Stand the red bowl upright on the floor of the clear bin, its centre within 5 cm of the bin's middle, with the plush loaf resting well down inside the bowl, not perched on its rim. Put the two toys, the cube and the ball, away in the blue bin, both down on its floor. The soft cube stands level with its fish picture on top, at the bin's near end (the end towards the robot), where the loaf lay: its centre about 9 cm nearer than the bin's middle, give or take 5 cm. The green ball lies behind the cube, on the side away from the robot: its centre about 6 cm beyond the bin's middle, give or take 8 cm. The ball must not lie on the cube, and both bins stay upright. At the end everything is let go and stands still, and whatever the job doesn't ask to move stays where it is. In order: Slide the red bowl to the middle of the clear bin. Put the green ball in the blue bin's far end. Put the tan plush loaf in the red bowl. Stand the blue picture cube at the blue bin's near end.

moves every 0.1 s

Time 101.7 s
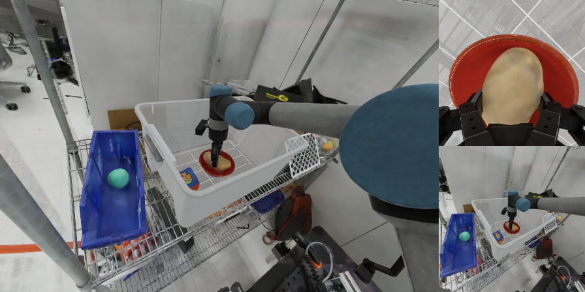C538 R531632379520597485520510597059

R501517499
R500512499
R500509499
R500507499
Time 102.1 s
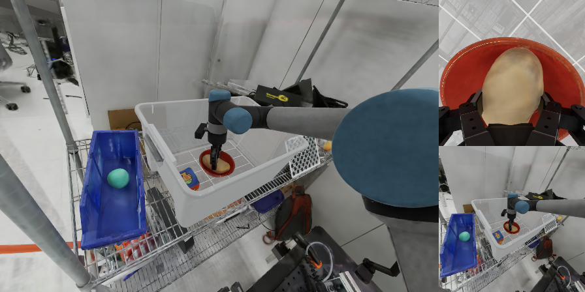C538 R532636379520597485520510597059

R500507499
R500505499
R500503499500500500516
R500502499500500500516
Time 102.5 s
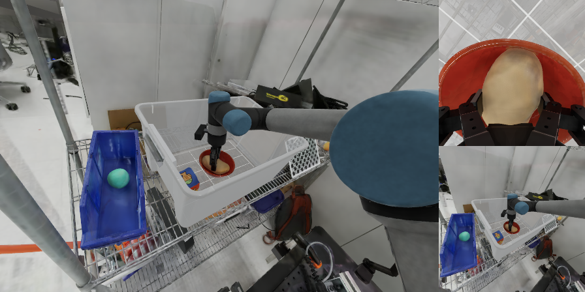C538 R532637379520597485520510597061

R500502499500500500516
R500501499500500500513
hold
hold
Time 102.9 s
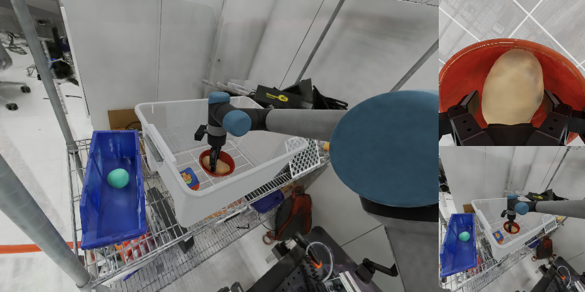C538 R532638379520597485520510597076

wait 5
R498494501500500500505
R497488502500500500505
R496483503
R496481503
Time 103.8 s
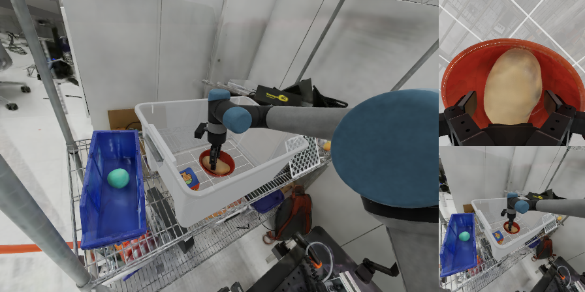C538 R531635379520597485521511597080

R496483503
R496483503
R495481504
R495479504
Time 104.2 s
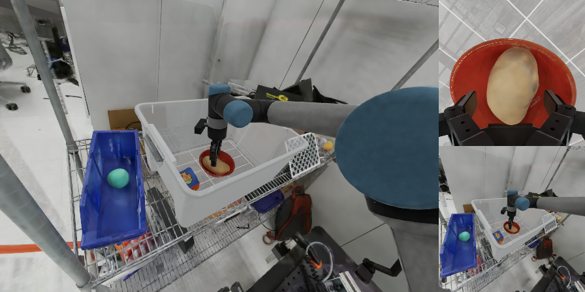C538 R530630380521597485521511597080

R495478504
R496482504
R496487503
R497493502
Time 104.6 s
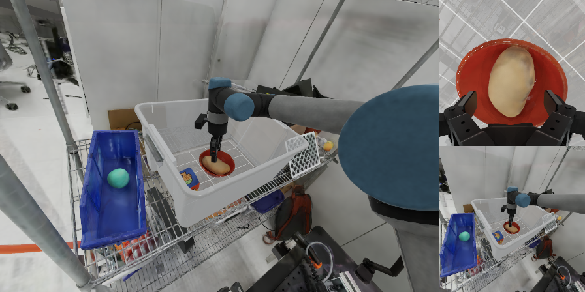C538 R529626381520597485521511597080

R498495501
R498495501
R499496501
R499498500
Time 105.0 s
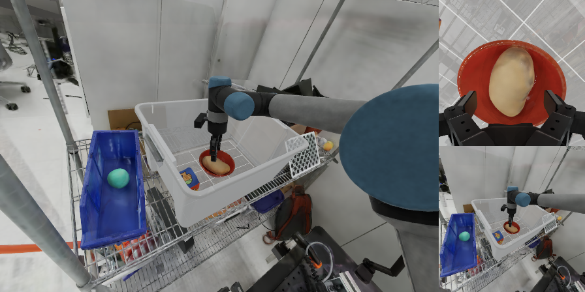C538 R529625381520597485520511597080

hold
hold
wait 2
R499499498500498501500
R493498493499494504500
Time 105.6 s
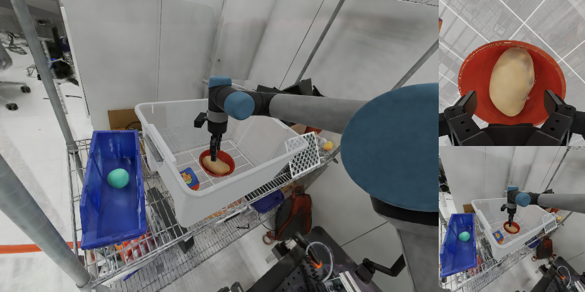C538 R528624380519597486519511598080

R486496484498487507500
R479495475497480510500
R474493467497474513500
R471492461498471515500
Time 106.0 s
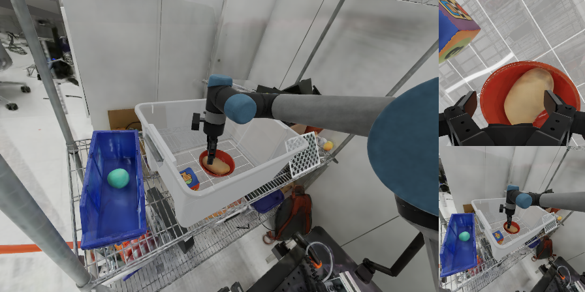C538 R520622372510599486492514599080

R470490457499469516500
R472489455500468516500
R474489455500468516500
R477490457501470515500
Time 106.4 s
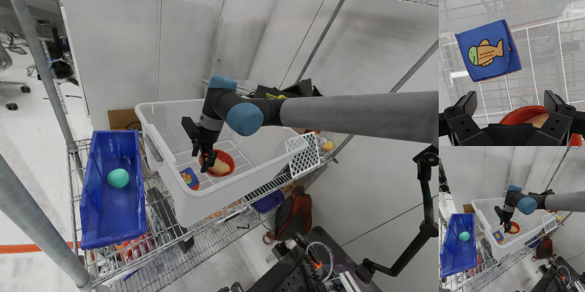C538 R510618356494599487452508587080

R481491462501474513500
R486493470502480510500
R492496481501488506500
R497499491501495502500
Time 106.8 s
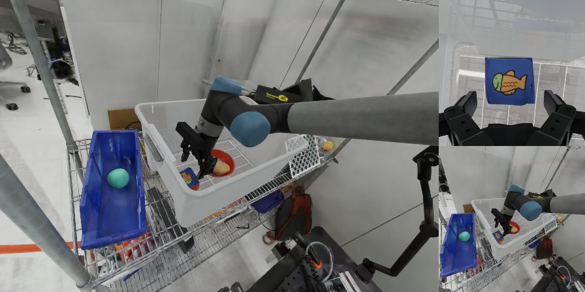C538 R505615346486598487433500574080

R500501497
R501502499
R501502499
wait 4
R500506499500499500494
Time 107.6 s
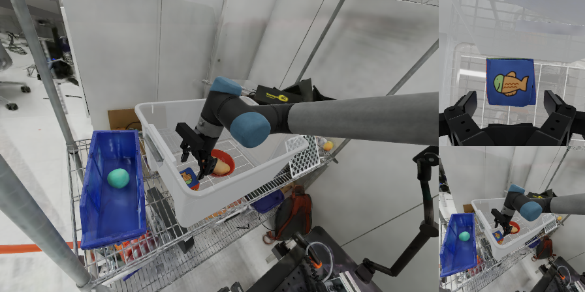C538 R505615346486598487432500573080

R499511499500499500494
R499516498499499500504
R498517498499500500510
R498519497499500500510
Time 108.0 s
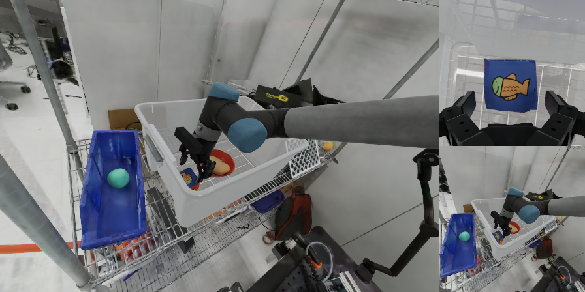C538 R504620346486598487431500573084

R499513498
R499514497
R498515497
R498516497
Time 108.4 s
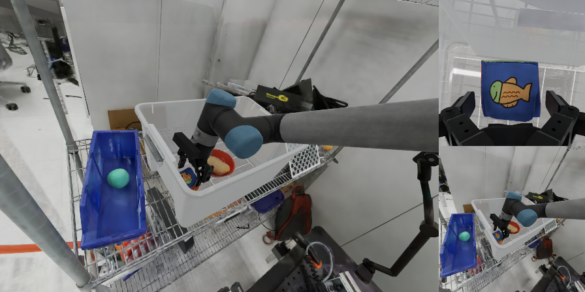C538 R504624345486598487431500573085

R499515498
R499515497
R498516497
R498515497
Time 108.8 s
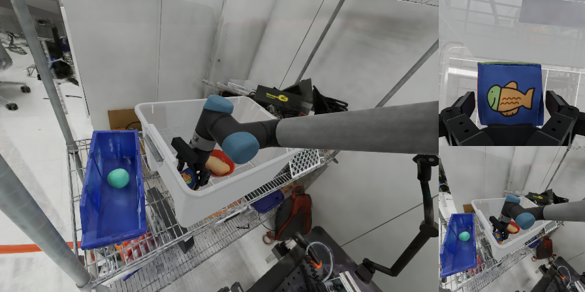C538 R503628344486598487431500573085

R499512498
R499511497
R499510497
R499510497
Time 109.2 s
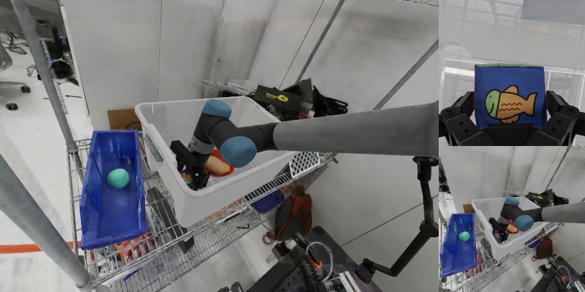C538 R503631344486598487431500573085

R500508498
R500506498500500500460
R500505499500500500460
R500504499500500499460
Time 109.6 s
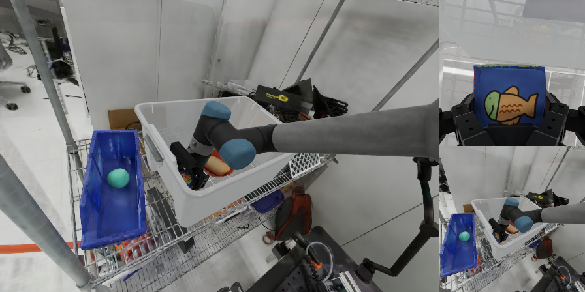C538 R503632344486598487431499573068

R500503499499500499460
R500503499499500499460
R500503499499500500460
R500502500500500500460
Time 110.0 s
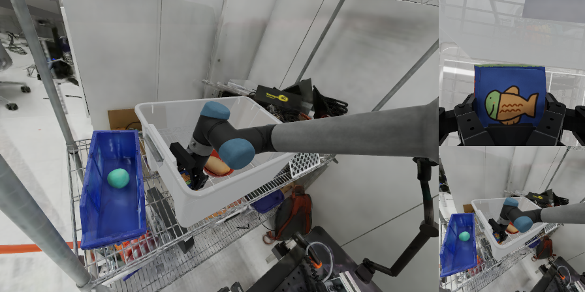C538 R503632344486598487431500573066

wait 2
R501502499
R501502499
R501496499
R501490499
R501484499
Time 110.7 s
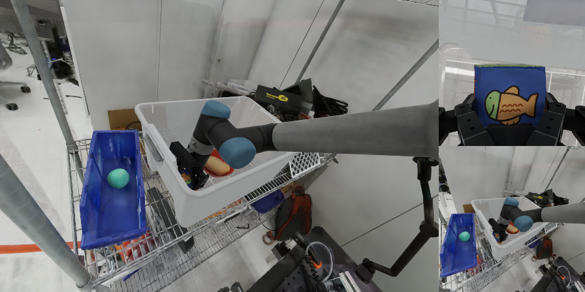C538 R503631343486598487431500573066

R500482500
R499486501
R499491502
R499495502
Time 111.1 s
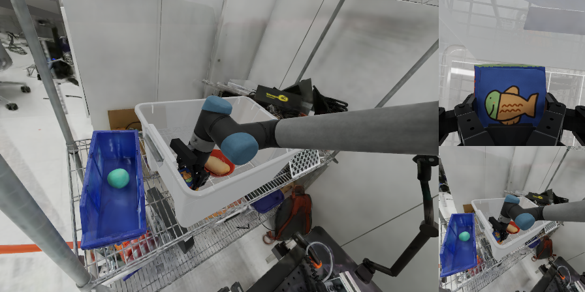C538 R503628343486598486431501573066

R499495502
R499496502
R499497501
R500498501
